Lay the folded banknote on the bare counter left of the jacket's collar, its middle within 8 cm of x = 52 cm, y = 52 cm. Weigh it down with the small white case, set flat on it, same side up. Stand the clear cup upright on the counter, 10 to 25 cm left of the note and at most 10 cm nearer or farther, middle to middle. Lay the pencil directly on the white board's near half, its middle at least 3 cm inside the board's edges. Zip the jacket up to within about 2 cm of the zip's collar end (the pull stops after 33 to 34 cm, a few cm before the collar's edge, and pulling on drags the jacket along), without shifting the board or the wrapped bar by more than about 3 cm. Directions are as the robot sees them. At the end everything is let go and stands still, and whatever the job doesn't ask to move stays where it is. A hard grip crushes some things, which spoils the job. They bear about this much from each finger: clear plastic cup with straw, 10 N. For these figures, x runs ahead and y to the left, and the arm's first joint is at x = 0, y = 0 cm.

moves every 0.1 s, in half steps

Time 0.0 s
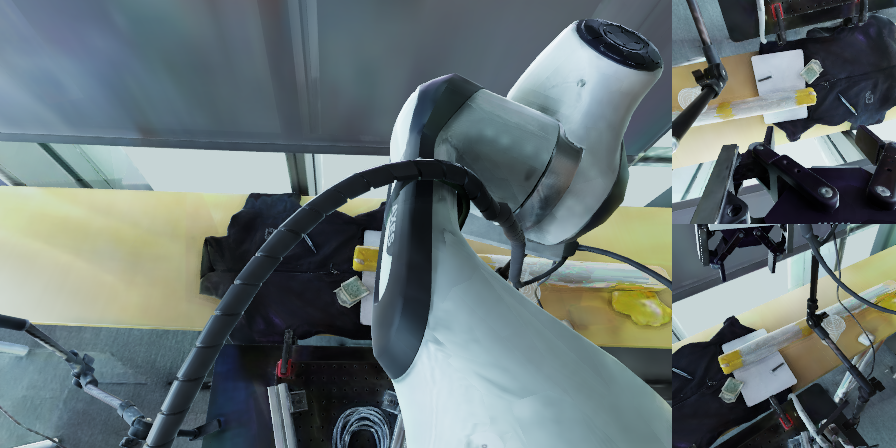C561 R542632322490599511403488521087e502558204

R495504520498508499500
R491506539497518498500
R485510568495530497500
R485512591496540495500
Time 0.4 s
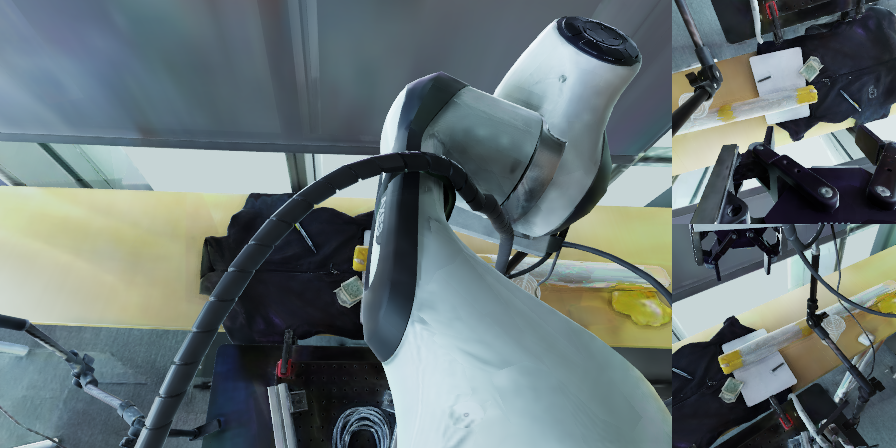C561 R540634326491599511405488529087e502558207

R490508587496536495500
R496510593494540494500
R500508598494546494500
R505502578494536494500
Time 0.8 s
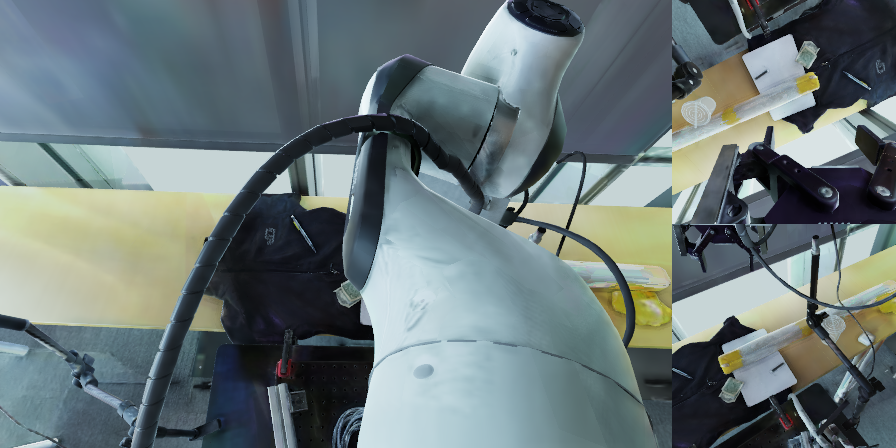C561 R538636337494599510412491547087e503558217

R511502579494538494500
R516504582492544493500
R523502586492552490500
R527504588490554489500
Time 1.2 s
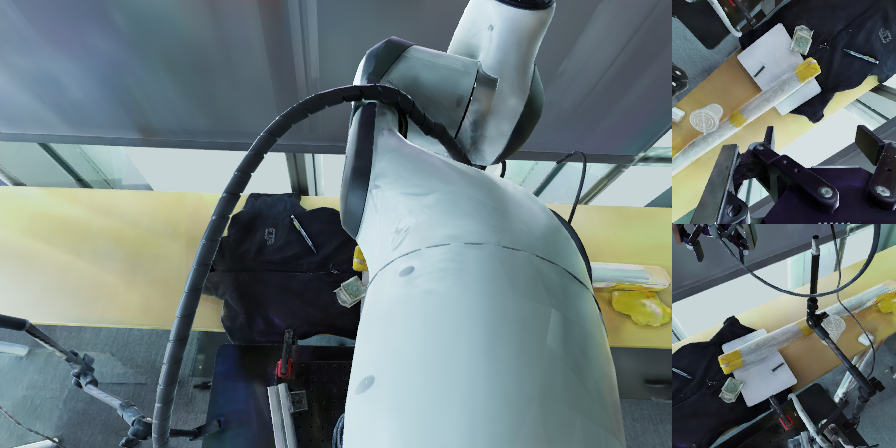C561 R539638347498600508424493565087e504559228

R531504584489556491500
R537504578488556493500
R550502572488556500500
R561500569491556507500
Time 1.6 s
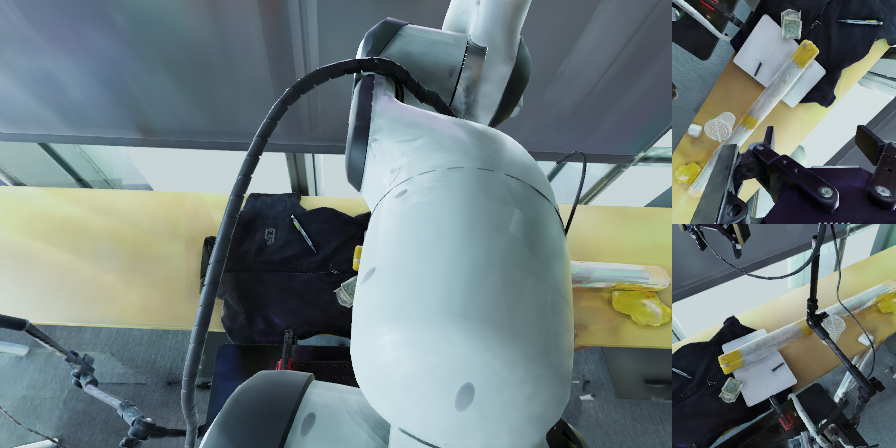C561 R544640358502600505445497583087e506563240

R578498560494556510500
R587496554495556516500
R592494541496554519500
R593492535498552520500
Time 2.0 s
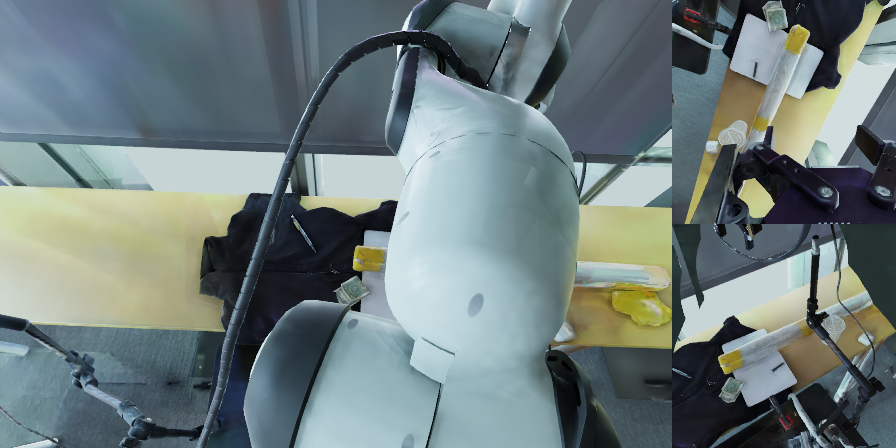C561 R556641363497600503469496595087e511568250

R572492527498540515500
R572490520496538514500
R573488514496538514500
R573486511499536513500
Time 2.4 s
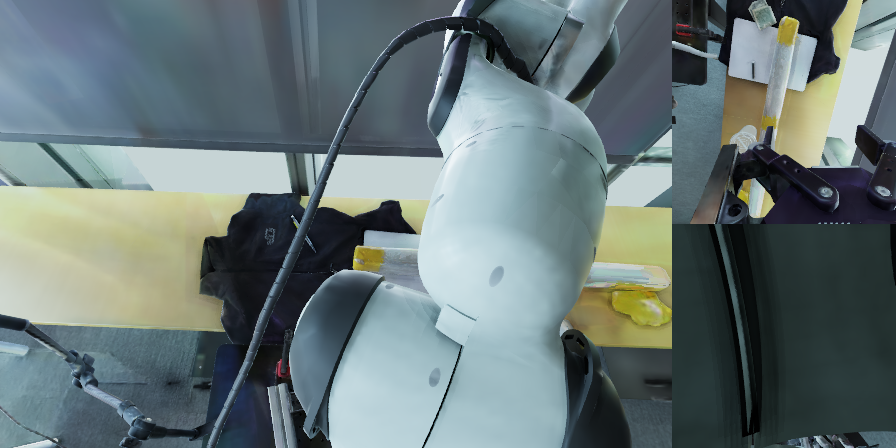C561 R568640364491600504488495599087e517573256

R583488505499536513500
R586490500498538515500
R584492499498536515500
R588498497498538515500
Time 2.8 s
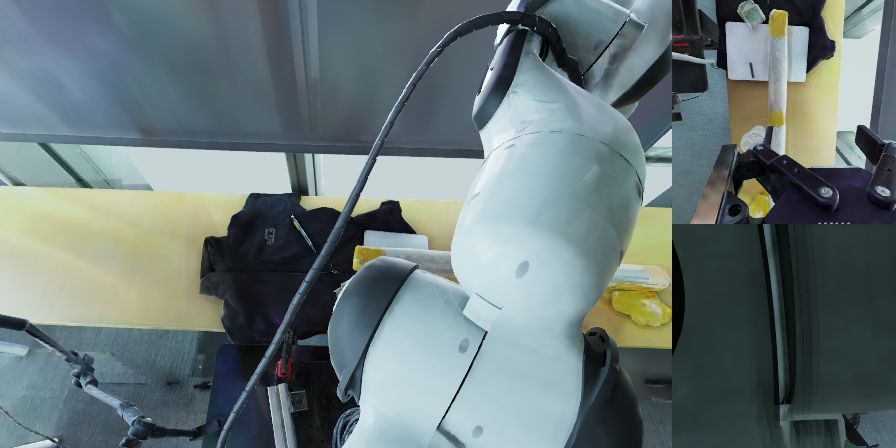C561 R582640363486599506506495600087e523577260

R589502495498540515500
R578504495499536513500
R577510492499538513500
R576514489498540515500
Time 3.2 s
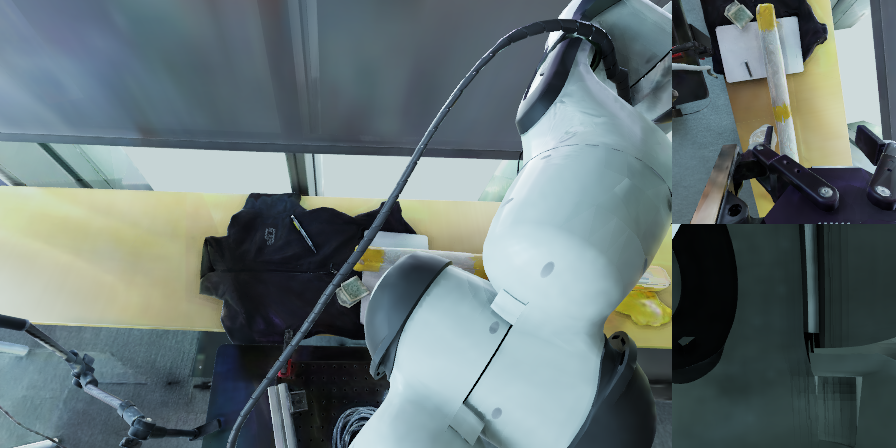C561 R594642360482598509525496597087e530583262

R563512491499536513500
R565520485499538513500
R565528481500542516500
R551522484499536513500
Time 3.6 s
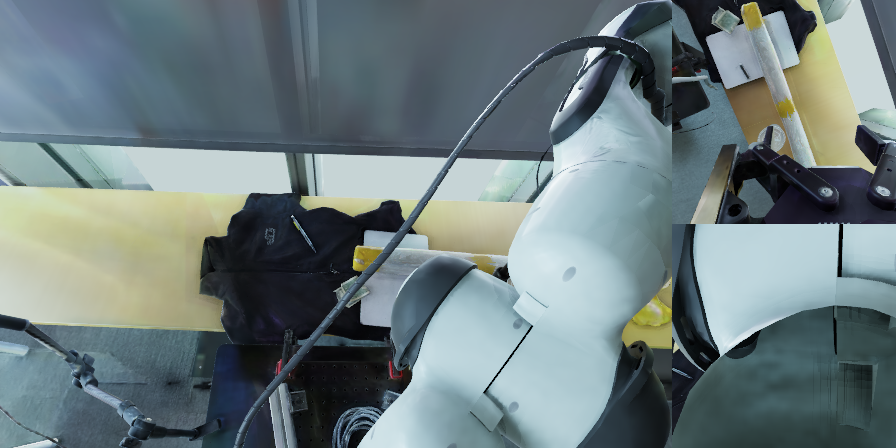C561 R605647356478597512543498590087e536587262

R552530480507532516500
R553538478513530517500
R550540479515528518500
R546552469518526520500
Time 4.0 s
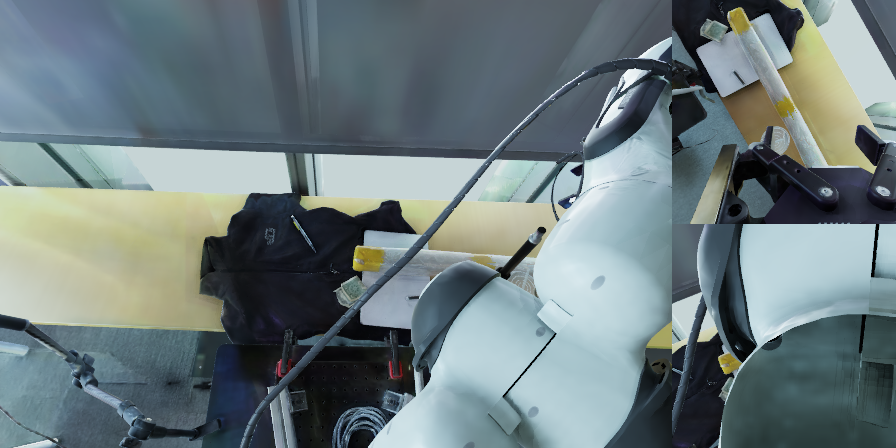C561 R613653352473594520555498584087e540588260

R542560465523526521500
R539566463525524520500
R529570459525522520500
R519570456526520518500
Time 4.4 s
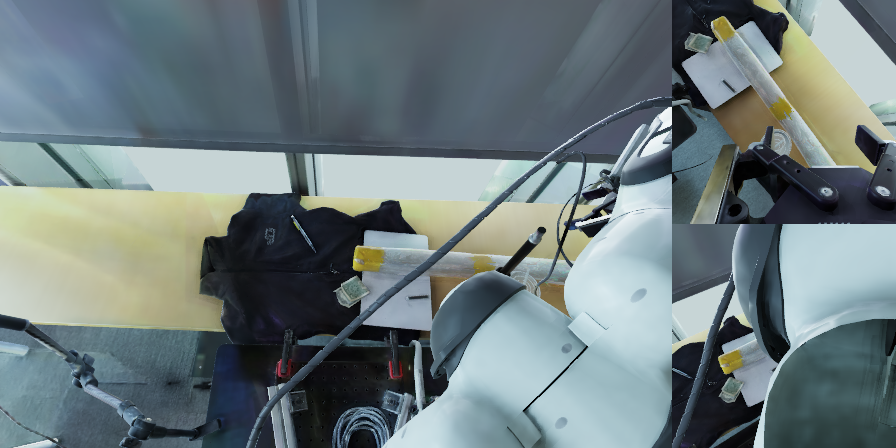C561 R621665346467589533566496575087e544588257

R514570457526518518500
R502548469522514513500
R498546468521514512500
R496548467521514512500
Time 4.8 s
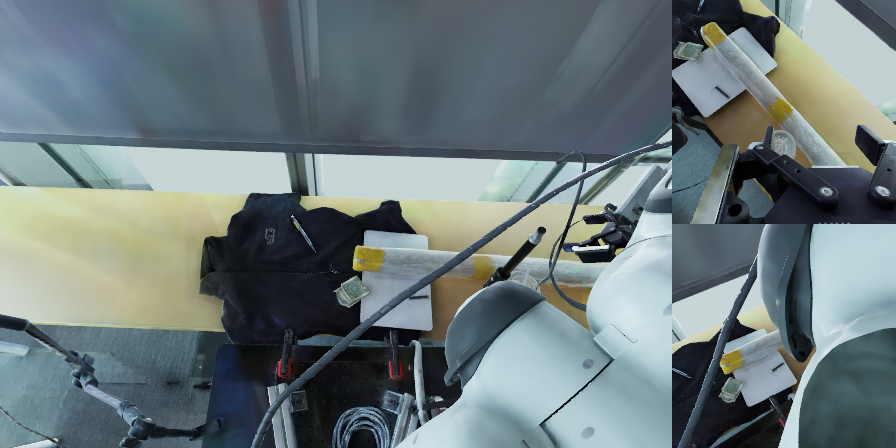C561 R624676340464583543572495569087e547588254

R496558463522516513500
R495544469519512511500
R497548466519514511500
R499552467522514511500
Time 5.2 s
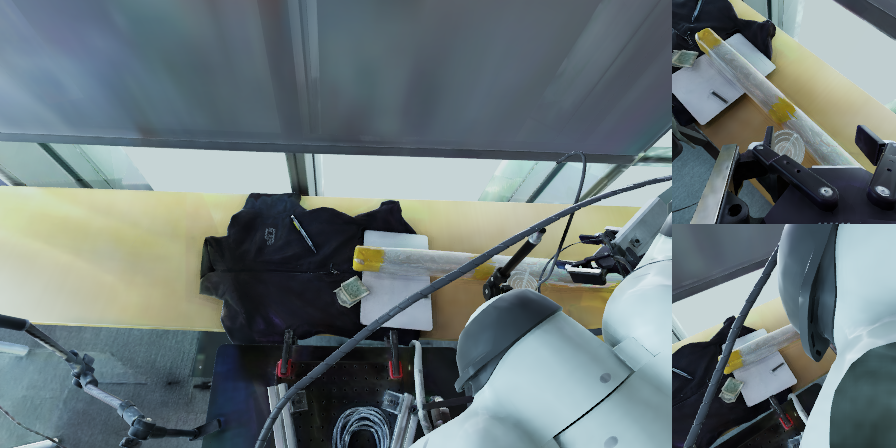C561 R624685335462577552577495564087e549589252

R500564465523516512500
R501554470520514510500
R504560470517514510500
R506562471519516511500
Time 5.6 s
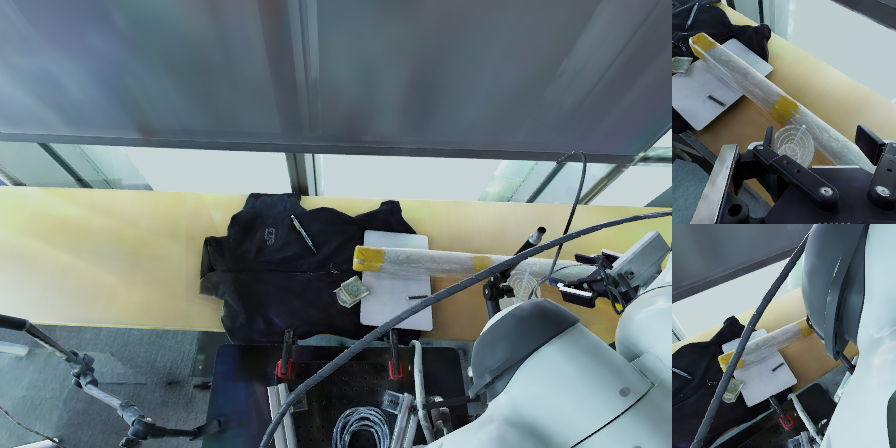C561 R624695329462570561582495558087e552590250

R508570467522516511500
R506558474518514509500
R508562470518514509500
R510562471518516509500
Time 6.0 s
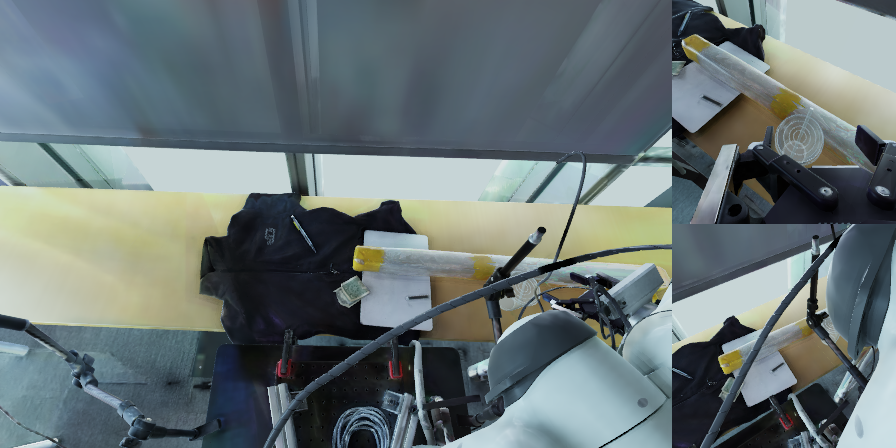C561 R625706323462562569586495551087e557595248

R510568468522516511500
R508554475518514509500
R509558473519514511500
R507560472521514512500
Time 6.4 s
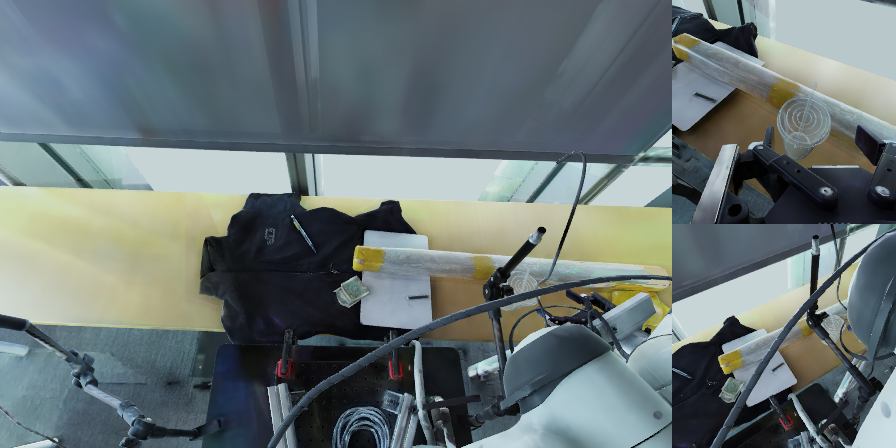C561 R626717318465556575590497544087e562600245

R508564467522516513500
R508552475519512511500
R509554477520512510500
R511550486520512510500
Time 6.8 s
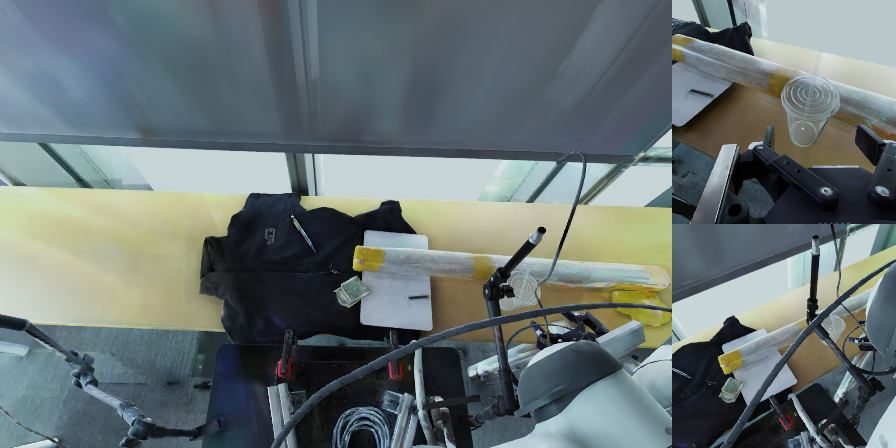C561 R626727312468549581593499537087e567607243

R512548491520512510500
R514546492518510509500
R516534496518508506500
R517526503514504504500
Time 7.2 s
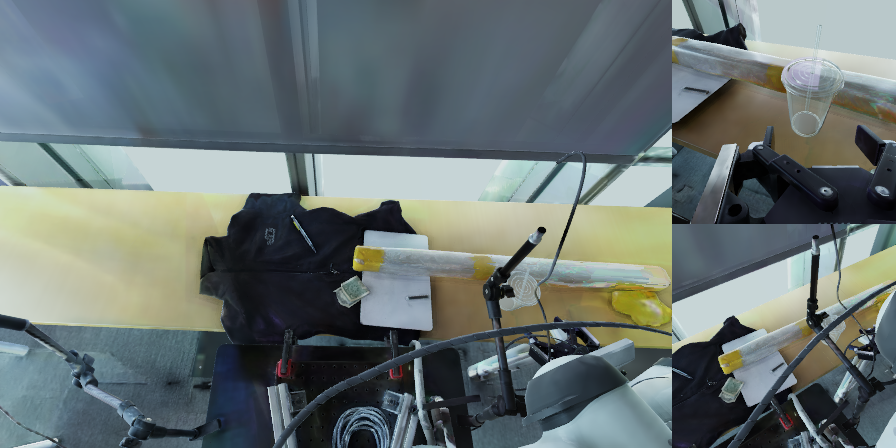C561 R626735309470543585594502533087e571614240

R516520507511502502500
R514514511507500500500
R514512511508500498500
R513510510508500498500
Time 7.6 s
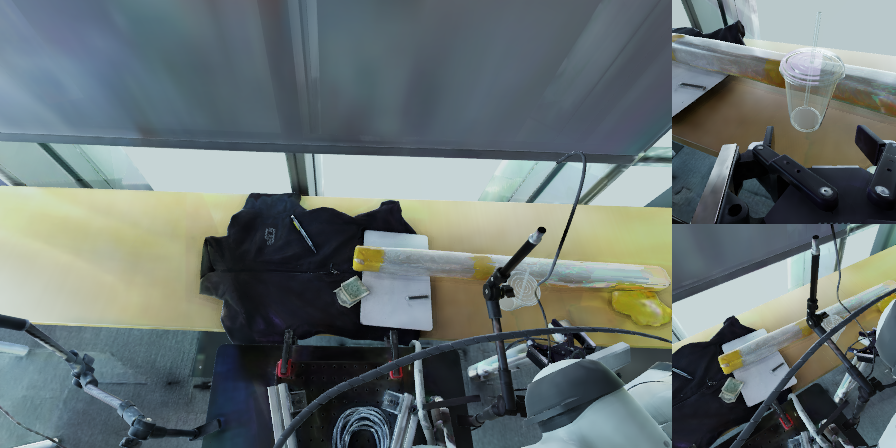C561 R626739309470542586594502533087e572618240

R512512507507502500500
R512514507507502500500
R512510507507502500500
R512504507507502500500
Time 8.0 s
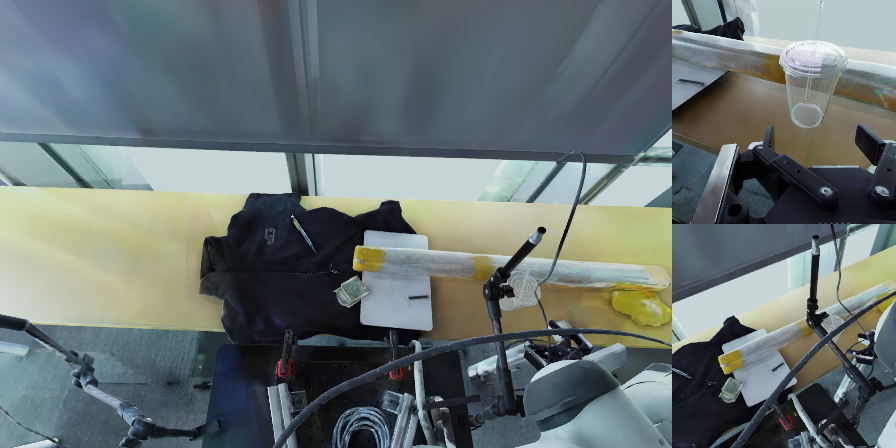C561 R626742309470541586595502533087e573620240

R515498506507502500500
R515494506505500499500
R515492506507500497500
R512492507505500499500
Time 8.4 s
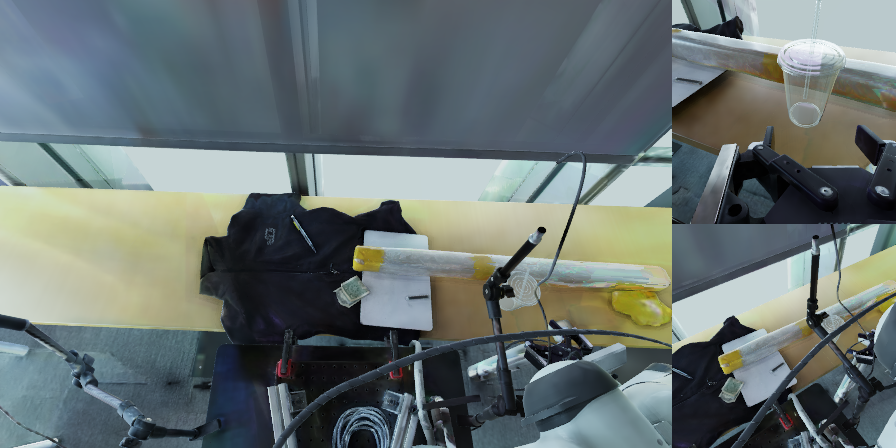C561 R627742310470541586595501533087e573621240

R509494505507502500500
R505496503
hold
hold
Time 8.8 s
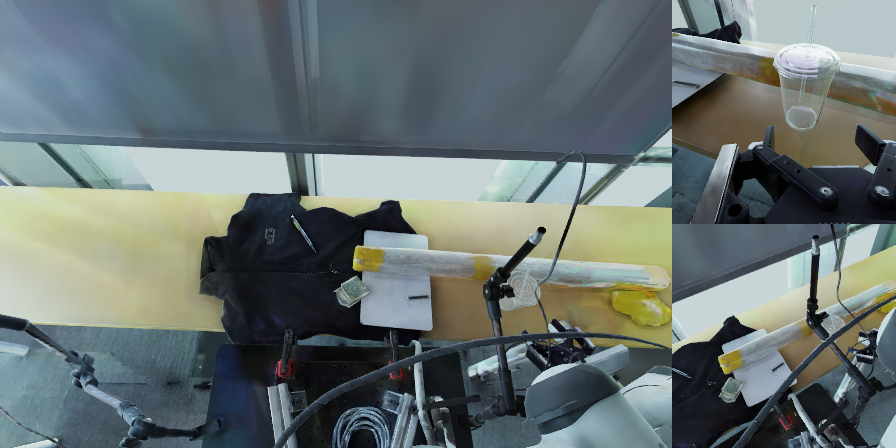C561 R628741310471539587595500532087e573622239

hold
hold
hold
hold
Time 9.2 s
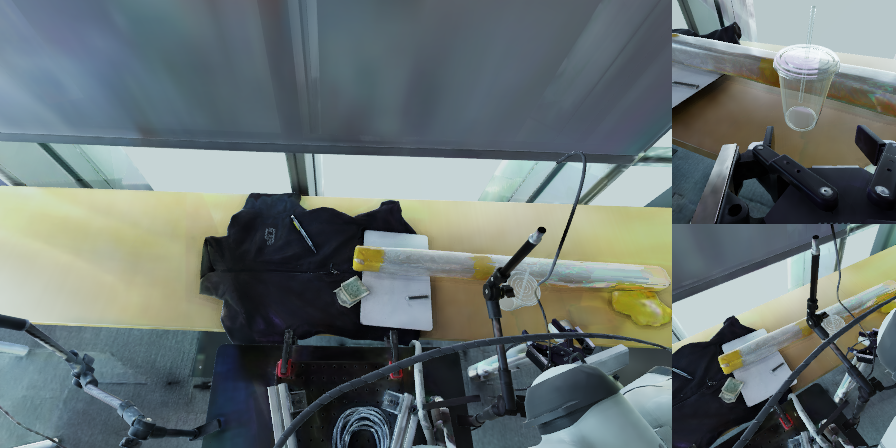C561 R628741310471538588595500532087e573622239

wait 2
R494508515
R489514531
R481526556
R475540573
R481540563495500497500
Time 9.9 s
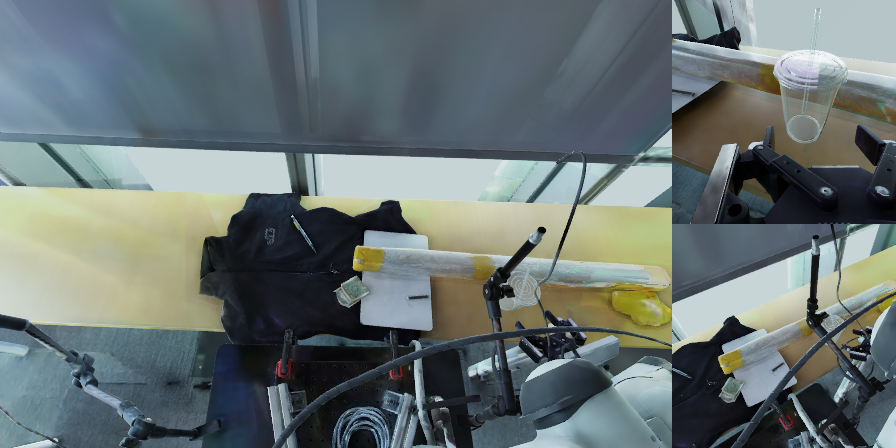C561 R625742318470536588595501532087e573623242

R483544564495498497500
R485542563495500497500
R488538563495500497500
R489536561494502499500
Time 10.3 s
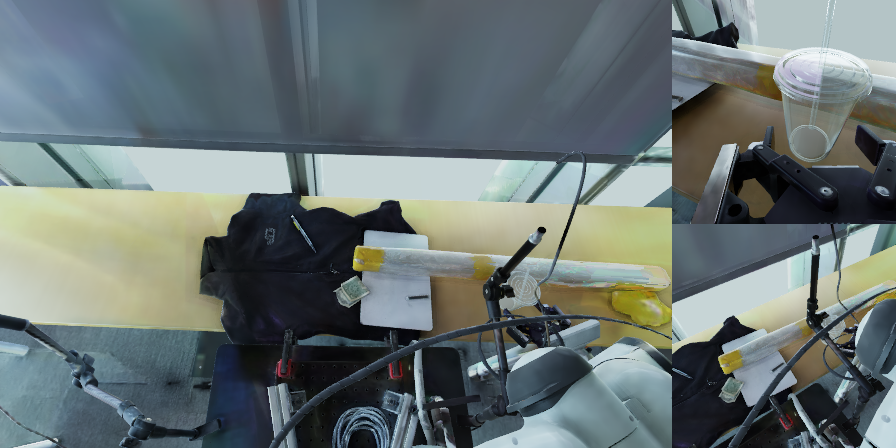C561 R621746327469537588594500533087e572627246

R491528550494502499500
R495522539494502499500
R501516526494502499500
R504512516494502499500
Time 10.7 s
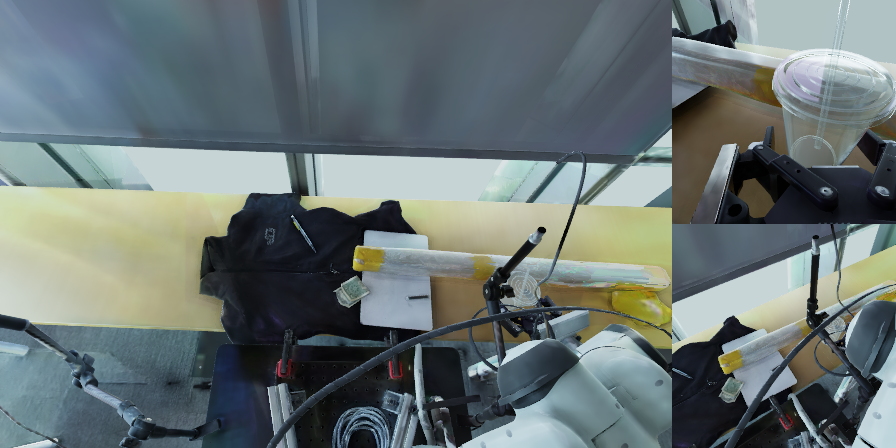C561 R619748333469537588594499533087e571629248

R507512509493502500487
R506512506495504501487
R504494505495504501489
R504478505495504501500
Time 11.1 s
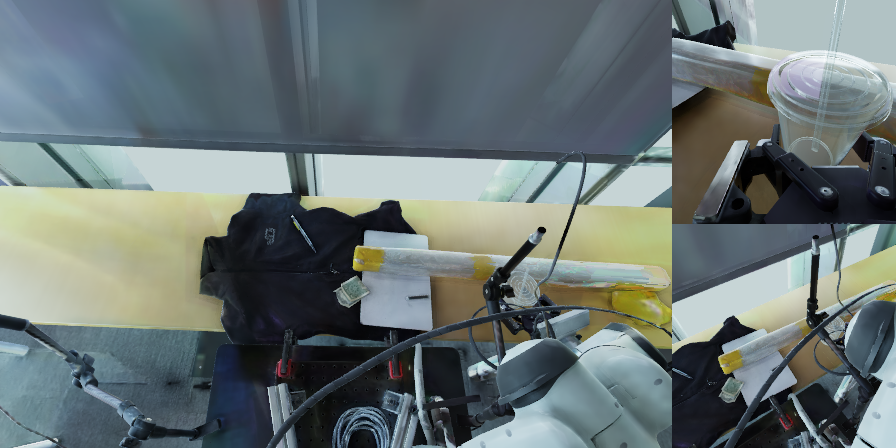C561 R619748334470537588594499533075e571629249

R503458502493502500500
R503440502493502500500
R498430499492502502500
R491428495491502504500
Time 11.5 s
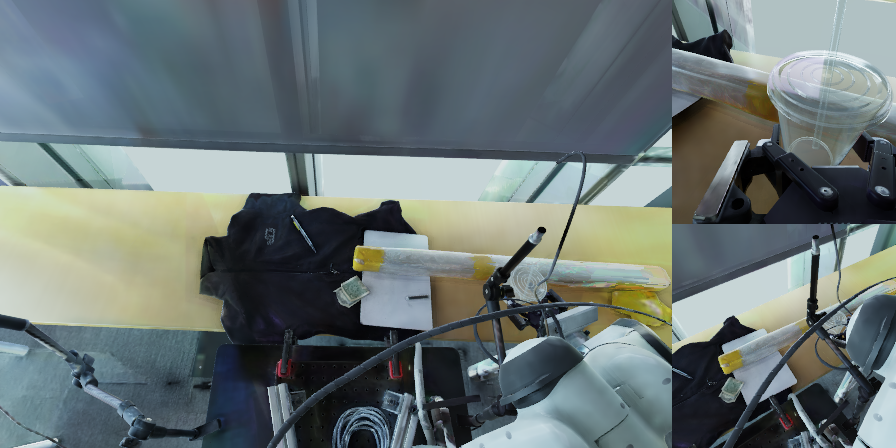C561 R622741335471536589594497533075e570625248

R485448491491502504500
R481468489491500504500
R479486488490500506500
R479496488490500506500
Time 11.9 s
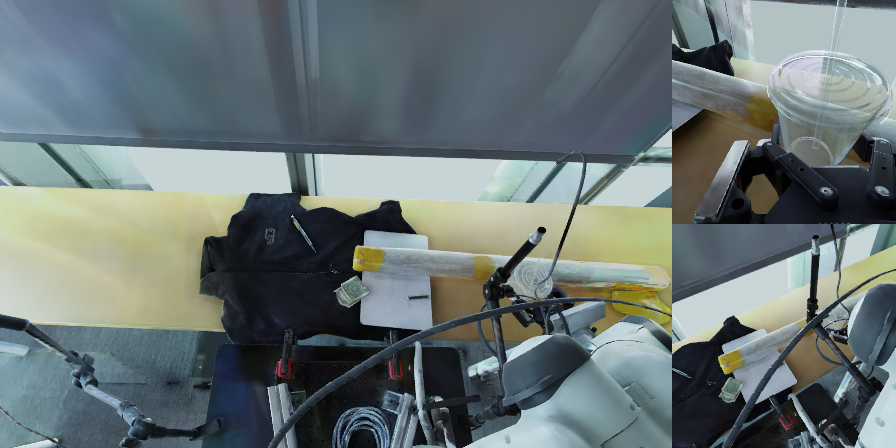C561 R622736336471536589595497532075e569620248

R481498489490500506500
R483498490491500504500
R487496490492500502500
R491496492493500500500
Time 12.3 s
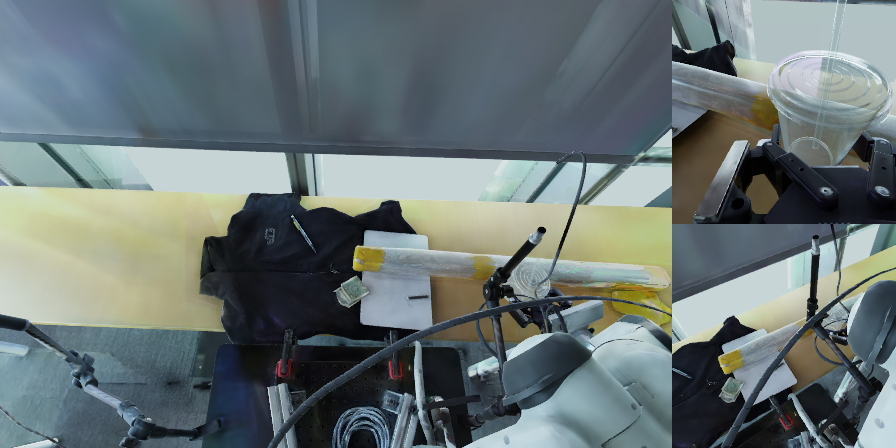C561 R620736335471537588595500532075e569619248

R494498494
R498500496
hold
R501504498
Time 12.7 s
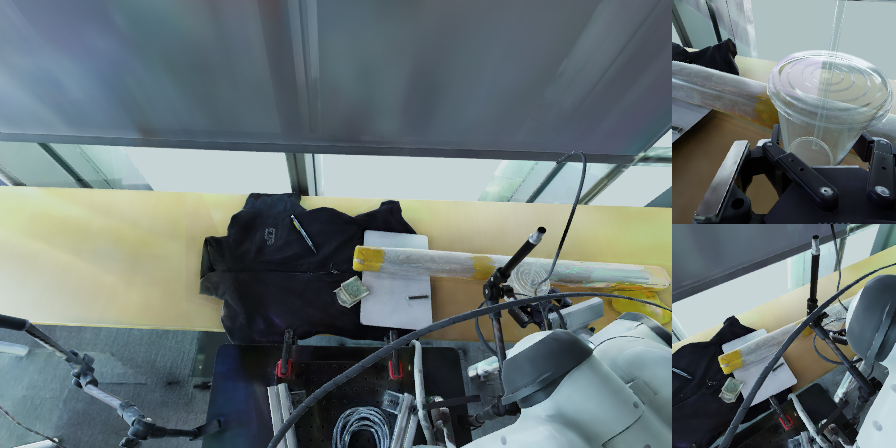C561 R620735334471539587595500532075e568617248

R503504499
R502504501
R503502502
R502502504
R502502504
R502502504
R502502504
R495478509500492500500
R489454514500486500500
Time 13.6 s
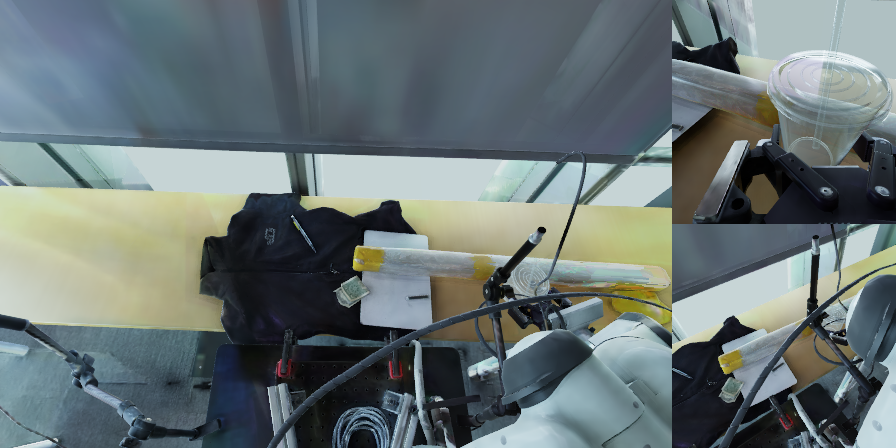C561 R619735334469540587594500533075e568616249

R478408524502474501500
R470368531502466501500
R467342532502460501500
R465330528499456502500
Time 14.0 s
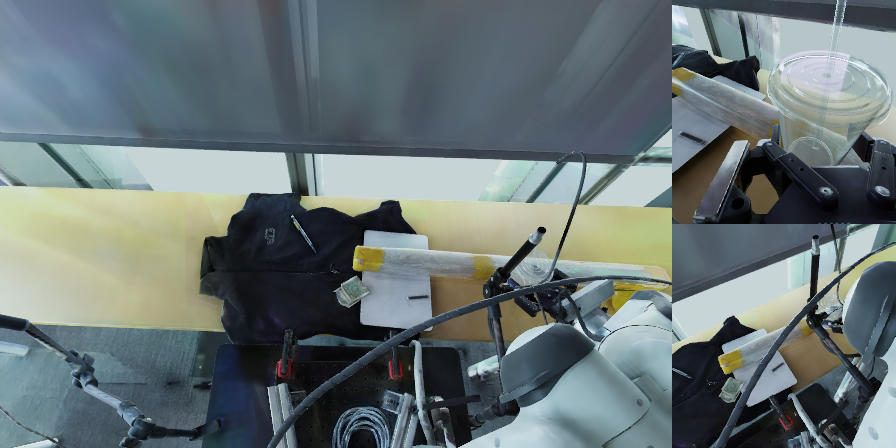C561 R615719339455539581587499549075e565610249

R465330523499456502500
R468334518499456502500
R473338514499456502500
R478340510499458502500
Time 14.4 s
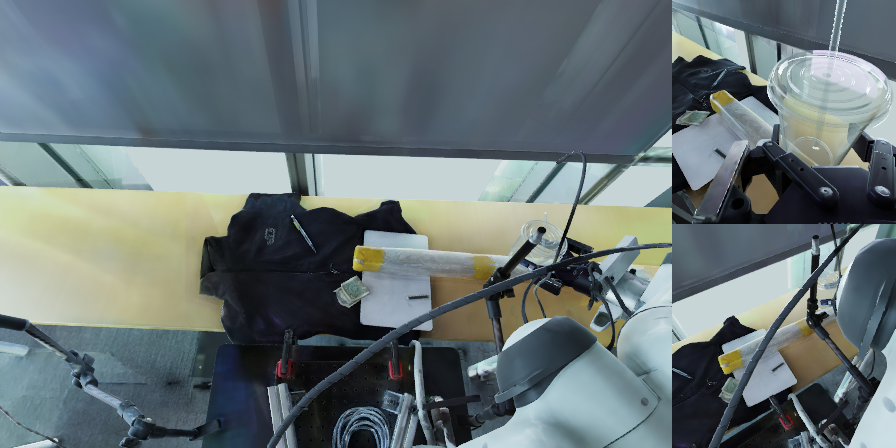C561 R610693343438539568574499567075e562603249

R483340506499458502500
R486340503499458502500
R476344509499458502500
R464350518497458501500
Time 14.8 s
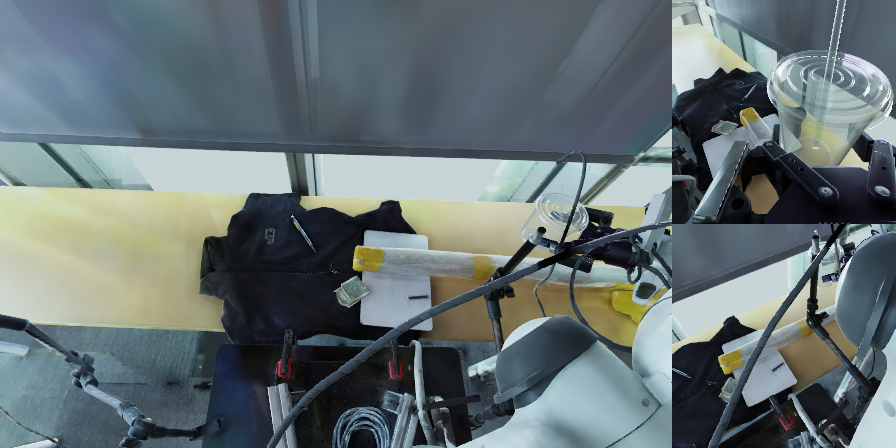C561 R606668344426539555559500581075e561602249

R444362532497460501500
R429376544500464500500
R416390555500470500500
R408400557500478500500
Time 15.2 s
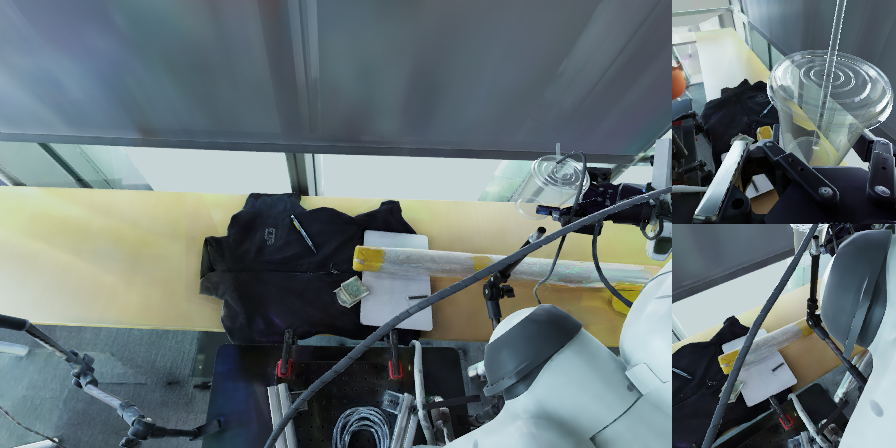C561 R595649351418539542545500589075e559602253

R400406559499482502500
R392402557499486502500
R400410547501488503500
R411420540502492501500
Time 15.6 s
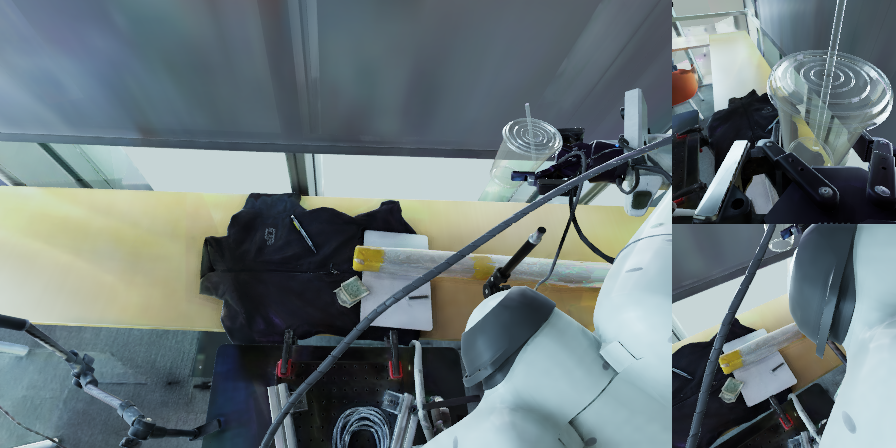C561 R580636361415540535538500592075e553598257

R421432535501494503500
R442452523
R442456526502498504500
R439454531
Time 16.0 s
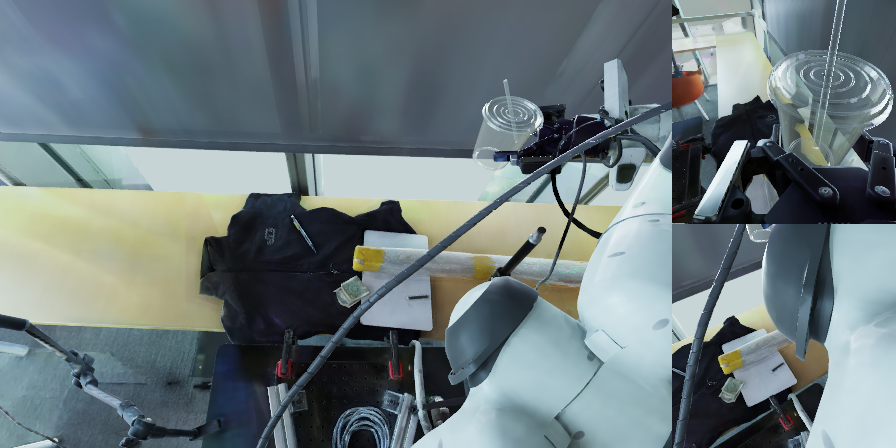C561 R570629366414541531535501594075e549595258

R431448538502498504500
R438452533
R435450536
R434450537503500507500
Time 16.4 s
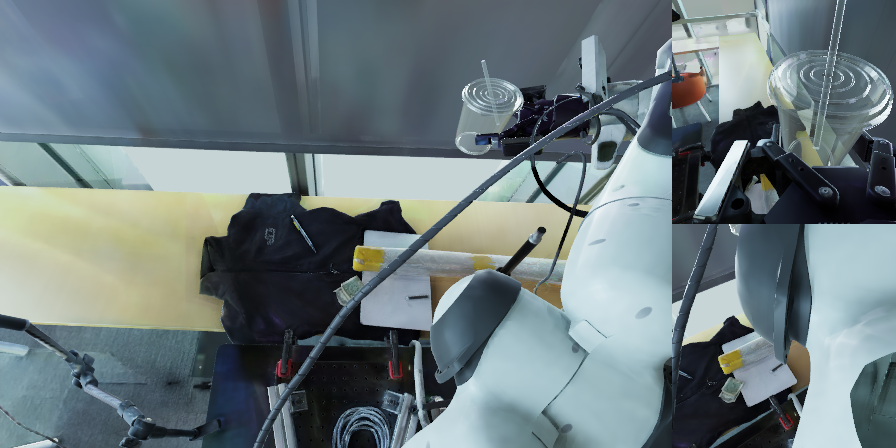C561 R561624371414542529532501595075e545592260

R427446540503500507500
R438454533503500507500
R434454533503500507500
R431454533503500507500
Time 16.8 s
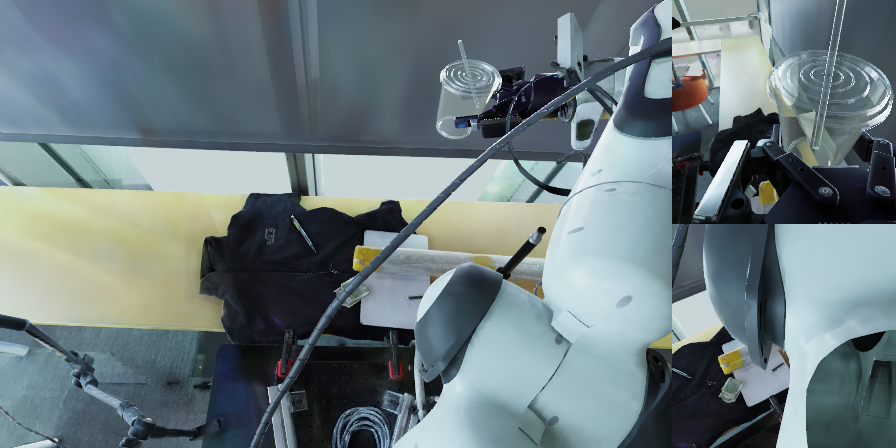C561 R551619376413542527530501595075e541591262

R423452536503498507500
R433460530503500507500
R429462530503500507500
R426464530503500507500
